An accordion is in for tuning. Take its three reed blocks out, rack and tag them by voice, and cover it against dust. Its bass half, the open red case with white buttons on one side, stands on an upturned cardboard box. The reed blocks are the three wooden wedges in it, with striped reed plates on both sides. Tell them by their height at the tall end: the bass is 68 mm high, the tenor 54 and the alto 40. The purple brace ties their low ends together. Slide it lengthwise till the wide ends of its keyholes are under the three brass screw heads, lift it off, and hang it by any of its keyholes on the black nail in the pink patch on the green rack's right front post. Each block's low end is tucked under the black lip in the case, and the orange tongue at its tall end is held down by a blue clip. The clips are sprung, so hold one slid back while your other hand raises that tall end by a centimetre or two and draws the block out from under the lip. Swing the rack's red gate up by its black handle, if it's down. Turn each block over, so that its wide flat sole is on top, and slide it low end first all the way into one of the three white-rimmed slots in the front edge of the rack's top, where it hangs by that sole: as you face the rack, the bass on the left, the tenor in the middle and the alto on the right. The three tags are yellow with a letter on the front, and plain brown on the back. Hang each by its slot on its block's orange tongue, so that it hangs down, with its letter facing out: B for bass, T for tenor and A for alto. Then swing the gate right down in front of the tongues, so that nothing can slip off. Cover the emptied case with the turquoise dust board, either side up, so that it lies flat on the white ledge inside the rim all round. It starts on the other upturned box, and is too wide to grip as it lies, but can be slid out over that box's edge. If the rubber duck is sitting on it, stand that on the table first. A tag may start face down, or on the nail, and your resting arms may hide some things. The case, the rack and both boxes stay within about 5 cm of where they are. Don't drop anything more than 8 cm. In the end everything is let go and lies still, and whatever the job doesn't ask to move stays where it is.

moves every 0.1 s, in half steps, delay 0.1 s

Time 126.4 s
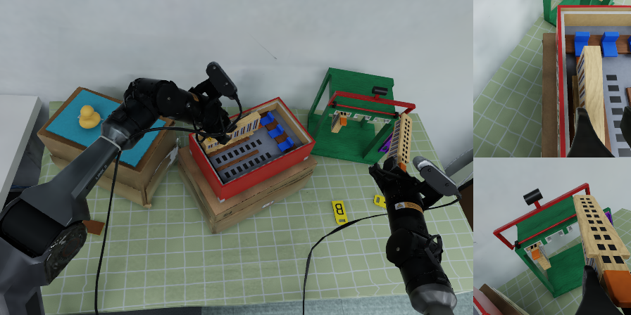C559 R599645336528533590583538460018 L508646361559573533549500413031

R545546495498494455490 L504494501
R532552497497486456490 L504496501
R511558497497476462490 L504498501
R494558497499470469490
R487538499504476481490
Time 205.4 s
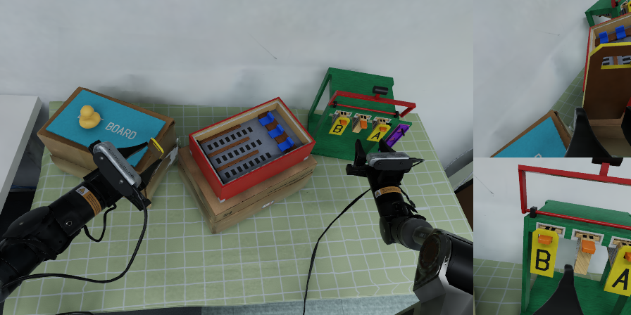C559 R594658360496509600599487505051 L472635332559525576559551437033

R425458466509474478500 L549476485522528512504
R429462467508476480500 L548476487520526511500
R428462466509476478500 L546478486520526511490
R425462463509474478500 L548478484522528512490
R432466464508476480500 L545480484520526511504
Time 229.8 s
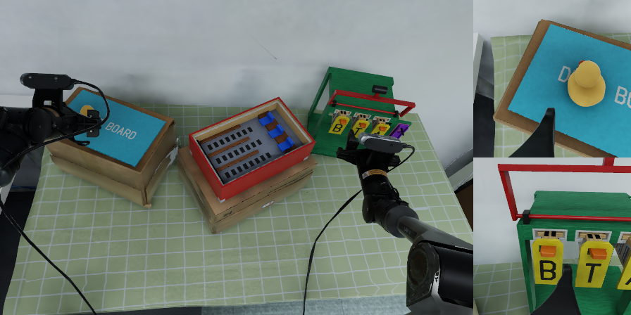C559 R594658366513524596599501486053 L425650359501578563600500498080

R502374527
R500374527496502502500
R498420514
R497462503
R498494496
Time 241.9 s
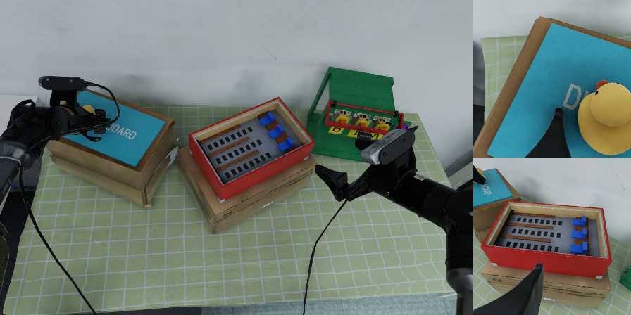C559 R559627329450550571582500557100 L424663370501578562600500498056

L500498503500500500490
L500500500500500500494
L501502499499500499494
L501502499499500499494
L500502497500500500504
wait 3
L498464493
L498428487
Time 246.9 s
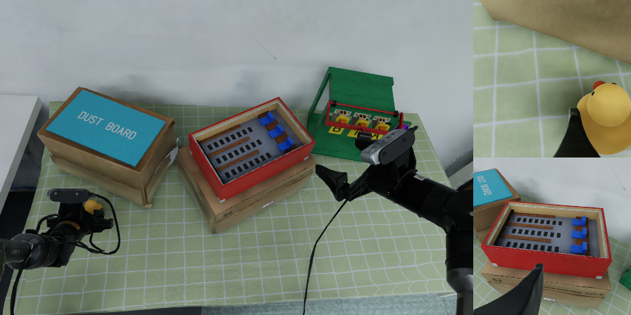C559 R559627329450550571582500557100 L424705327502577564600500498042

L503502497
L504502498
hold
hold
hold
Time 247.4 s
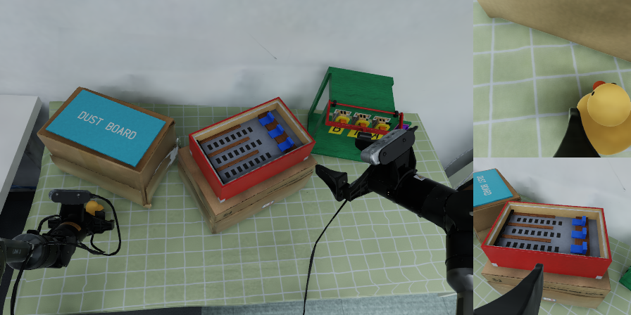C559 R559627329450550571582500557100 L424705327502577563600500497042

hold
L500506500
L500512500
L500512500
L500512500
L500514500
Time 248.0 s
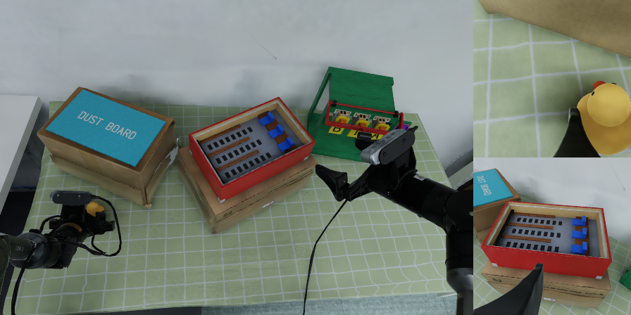C559 R559627329450550571582500557100 L424707327502577563600499497042

L500512500
L499512501
L499514501
L500512500
L500500500
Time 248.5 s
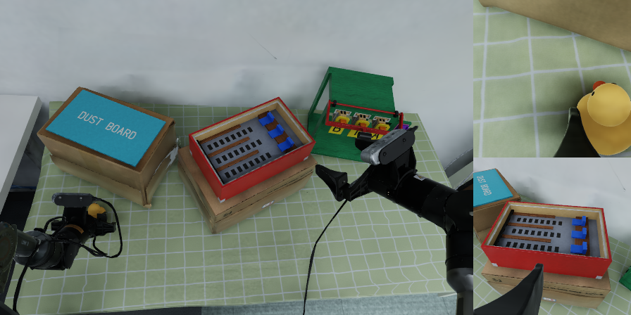C559 R559627329450550571582500557100 L425709327502577564600499497042

hold
hold
hold
L497500500500500500522
L496500499500498500522
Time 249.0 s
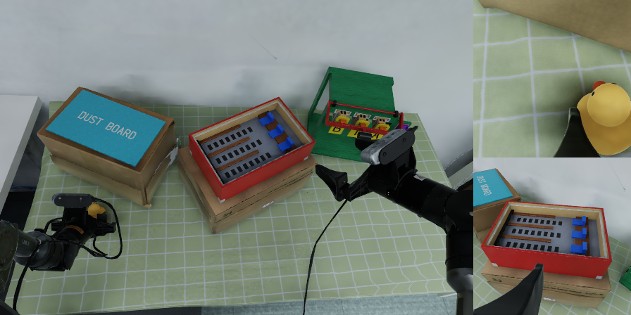C559 R559627329450550571582500557100 L425709327502577564600499497050

L497500500500498500513
hold
L496470475
L497442451
L502420453503500500500
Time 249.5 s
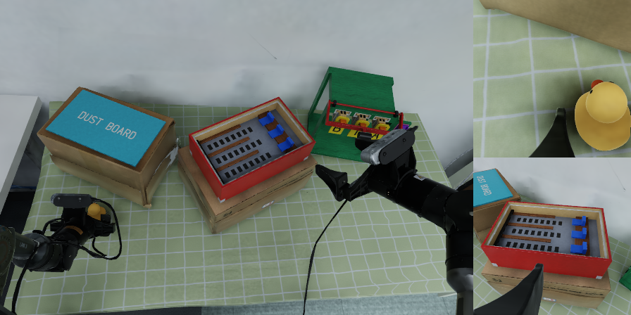C559 R559627329450550571582500557100 L424707325502576564600499497063

L507414469506502500500
L513410512514504499500
L517406546520506499500
L521394574527508500500
L524386583530508500500
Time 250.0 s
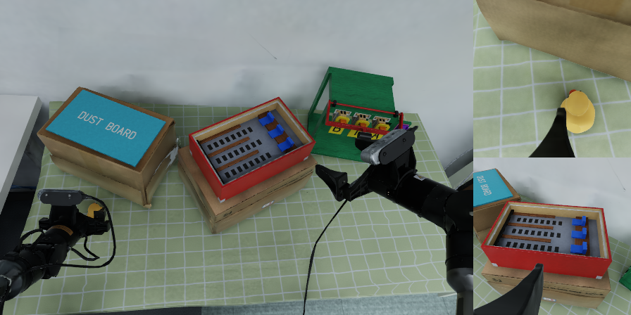C559 R559627329450550571582500557100 L427687326505570571600499495063

L526384578530508500500
L527384571528508499500
L529378565525508499500
L532372562525510499500
L535370554523510499460
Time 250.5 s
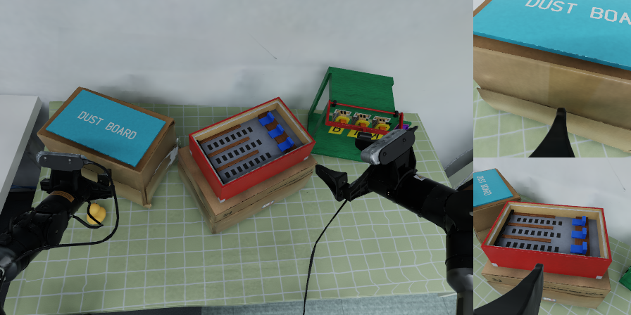C559 R559627329450550571582500557100 L433665341510557582599499489063

L536372550521510498460
L540374545518510498460
L544378544514510499470
L554394550503512500484
L563416556492514503500
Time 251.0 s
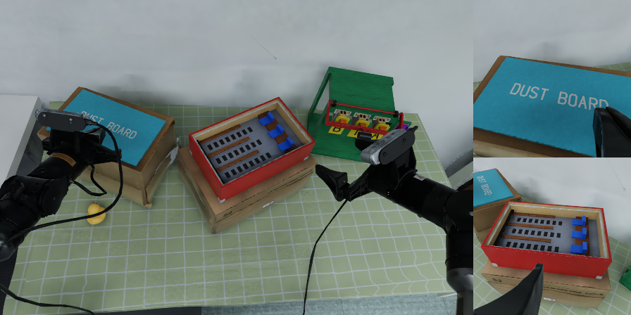C559 R559627329450550571582500557100 L442641352517548586598499481000

L562472557478514507500
L559514554468512508500
L543530539473508508500
L535544533473506508500
L534552534471506508500
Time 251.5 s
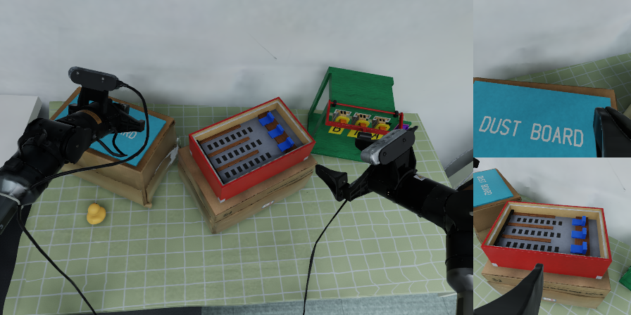C559 R559627329450550571582500557100 L453641362521562575597499474000

L530548533473506508500
L528556531473506508500
L528554531473506508500
L527550530476506508500
L521534522483504506500
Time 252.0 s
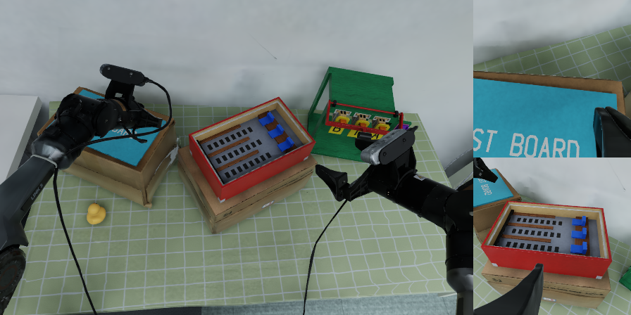C559 R559627329450550571582500557100 L458653369519578560596499472000

L521516522489504503500
L521502525492504503500
L521496525493504502500
L519498520493504502500
L516498518496504502500
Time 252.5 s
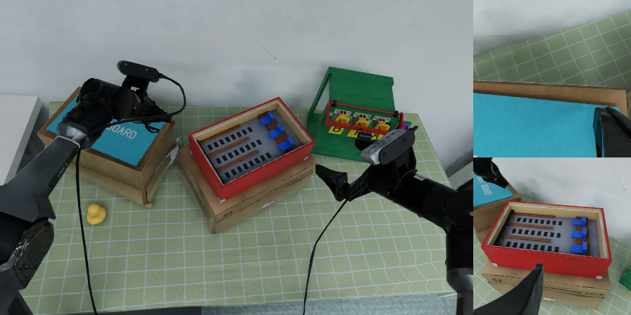C559 R559627329450550571582500557100 L463658374517584551595499470000

L515498516496504502500
L513498515
L513496515496504502500
L513496515
L510494510
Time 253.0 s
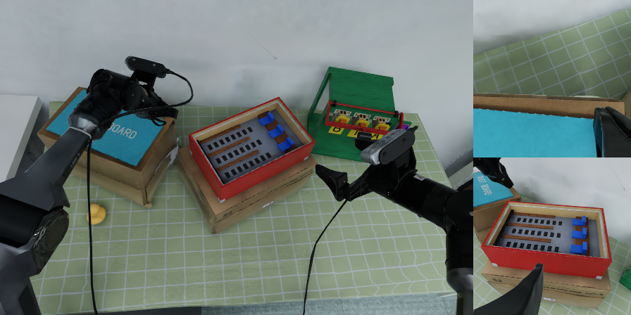C559 R559627329450550571582500557100 L465659377517586548595499469000

L507494504
L503494503
L503492503
L503492503
L502492504
L500494503
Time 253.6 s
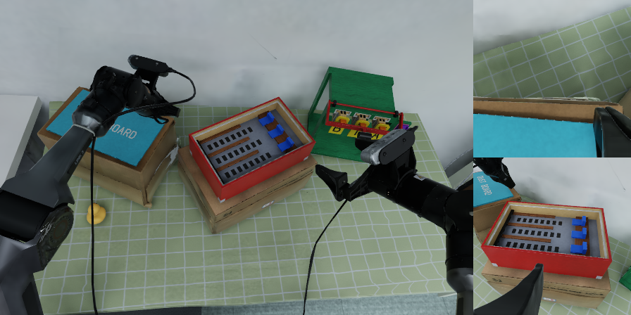C559 R559627329450550571582500557100 L466659377517586548595499469000

L501496501
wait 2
L499506501
L500512503
L500516503
L500518503
L500522503
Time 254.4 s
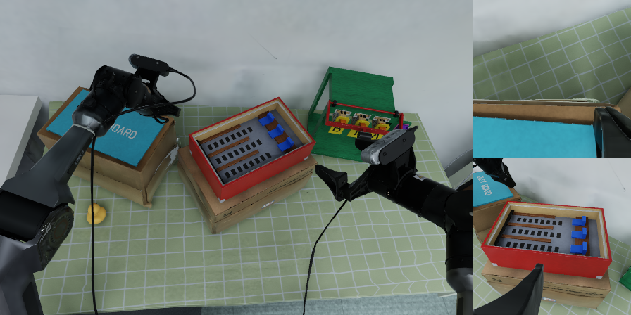C559 R559627329450550571582500557100 L466659377517586548595499468000

L499524504
L500524506
L500520506
L500520503
L499522501
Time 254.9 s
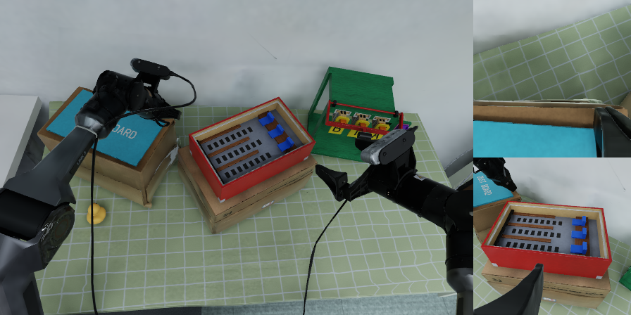C559 R559627329450550571582500557100 L466662378517586548595499468000

L499520501
L499520501
L500520503
L499518501
L499518501
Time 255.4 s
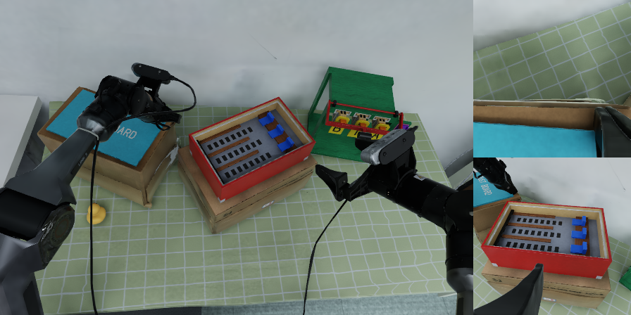C559 R559627329450550571582500557100 L466665378517586548595499468000

L500500500
L500500500
hold
hold
hold
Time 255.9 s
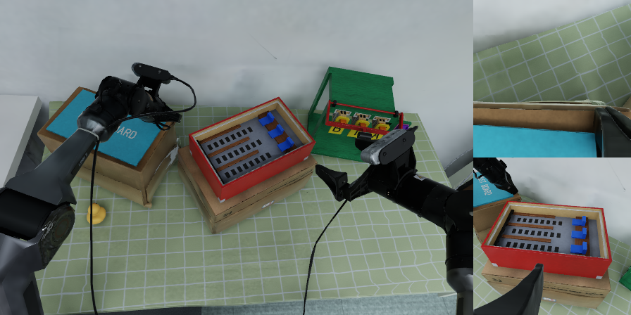C559 R559627329450550571582500557100 L466665378517586548595499468000

hold
L498506493
L497510489497500500500
L493508475496500502500
L490508461493500502500
L487508452492500503500
L485510448492502503500
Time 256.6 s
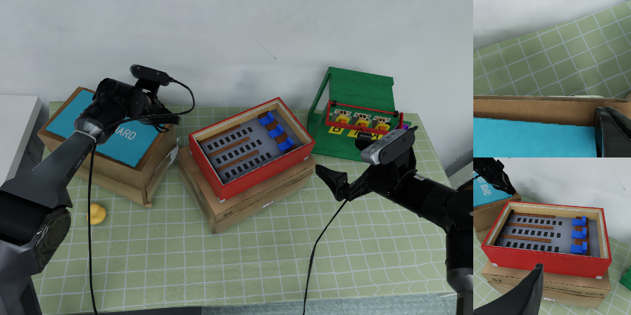C559 R559627329450550571582500557100 L466664375517586548595499468000

L485512445489502503500
L485514445489500503500
L487514447489500503500
L487516450489500503500
L490514455492502503500
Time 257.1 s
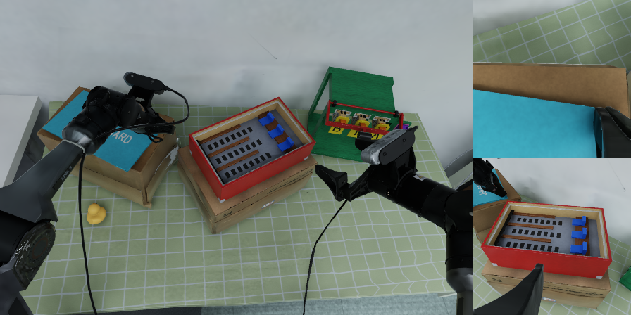C559 R559627329450550571582500557100 L463663367517588545594499467000

L493514466492502503500
L493514469492500503500
L492514471492500503500
L492514468492500503500
L493514466492502503500
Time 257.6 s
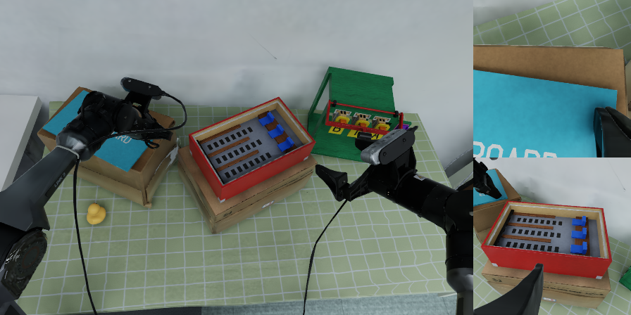C559 R559627329450550571582500557100 L462663363517588544594499467000

L493514466492502503500
L493514472494500503500
L495514479494500503500
L497514483494500503500
L497514486494500503500
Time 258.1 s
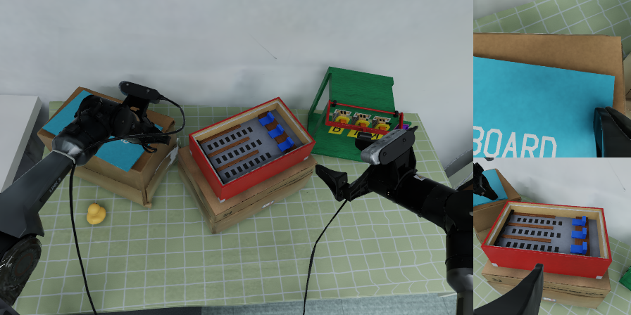C559 R559627329450550571582500557100 L462663361516589543594499467000

L497514486
L497514486
L497512486
L497512489
L497510492
L497510494
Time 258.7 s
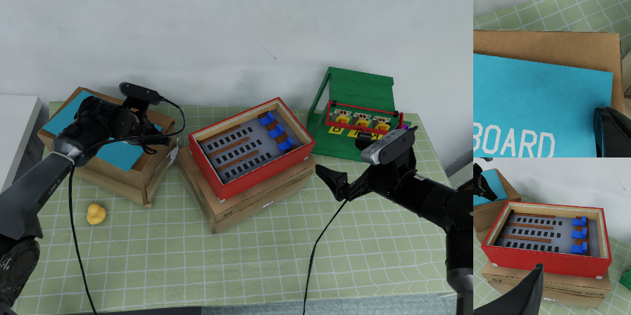C559 R559627329450550571582500557100 L462663360516589543594499467000

L498510496
L499494501
L500478506
L502480527496498502500
L505480554499496499500
L508480573504494498500
L510480583506494497500
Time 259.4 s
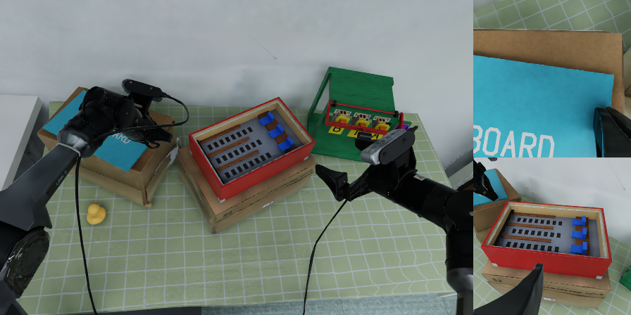C559 R559627329450550571582500557100 L463663362514592537594499467000

L507482575507494498500
L504486566507494498500
L499494548507496498500
L496504534507496498500
L491508524508496497500
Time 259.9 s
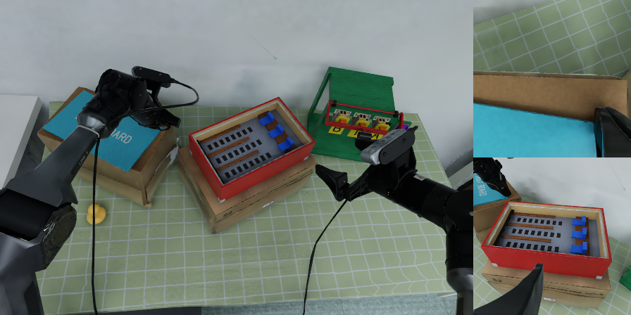C559 R559627329450550571582500557100 L466665371514592537595498469000

L491512522508496497500
L491510519507498498500
L489508517
L488508508503496500500
L483510498500496500500
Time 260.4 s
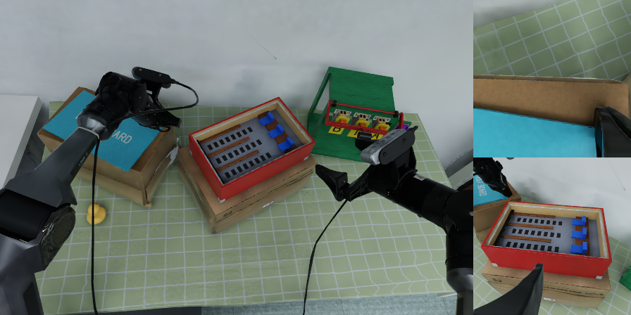C559 R559627329450550571582500557100 L466665372514591539595498469000

L481510491
L478510482496498502500
L476510475492498503500
L475512471490498505500
L473514470490498505500
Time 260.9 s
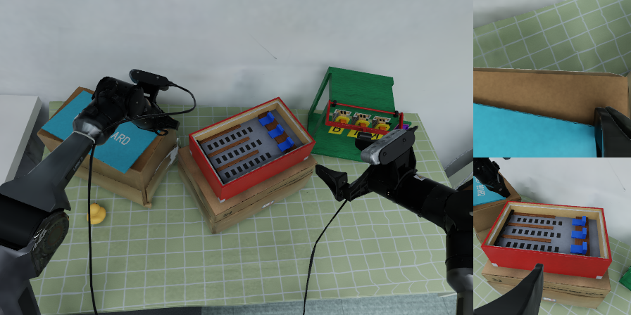C559 R559627329450550571582500557100 L465665369515590540595498469000

L473514467490498505500
L473516467490498505500
L475516471490498505500
L475518474490498505500
L476518475487498505500
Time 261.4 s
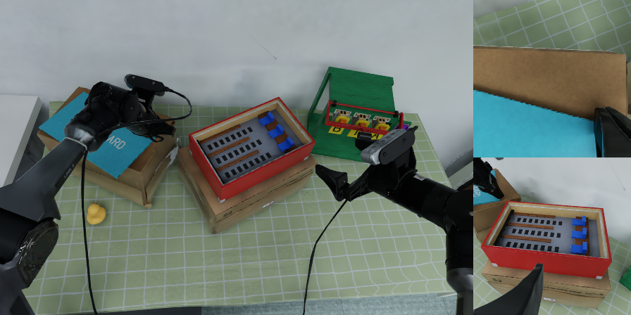C559 R559627329450550571582500557100 L463664364514591539595498469000

L476518475487498505500
L476520473487498505500
L476520473487498505500
L478520480487498505500
L481520485490498505500
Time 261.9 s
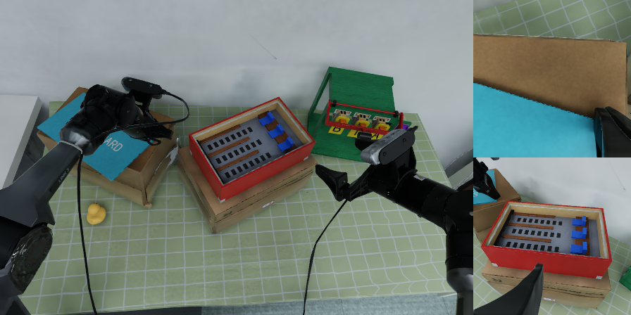C559 R559627329450550571582500557100 L462663362514591538595498469000

L481522485490498505500
L483522487490498505500
L483522487490498505500
L484522488489498503500
L483522489489498503500
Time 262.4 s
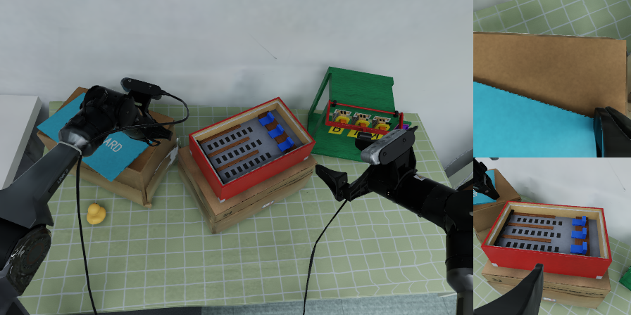C559 R559627329450550571582500557100 L462663362514591538595498469000

L483522489490498505500
L478516482490498505500
L474514476490496505500
L477490481496498502500
L483466489503498500500
L481462496514502494500
L482456505525508488500
L484456515539512482500
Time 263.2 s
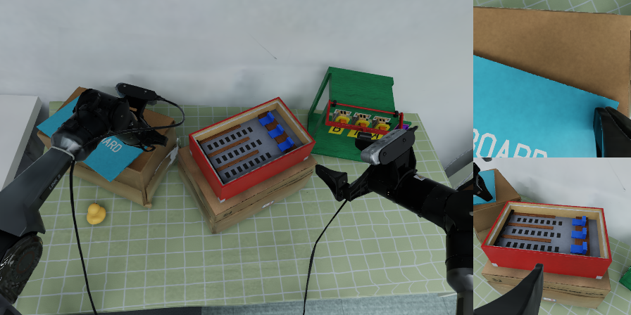C559 R559627329450550571582500557100 L458663356514592536595498468000

L490456523547516478500
L492450526554516480500
L495444526559514484500
L498438523562510489500
L499434521563508493500
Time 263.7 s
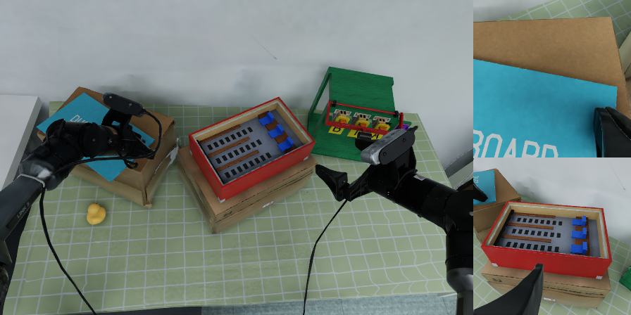C559 R559627329450550571582500557100 L458662354529579554590497456000

L498430517564504499500
L495428514564502502500
L493426507561500508500
L490428502561498513500
L486432495557492518500
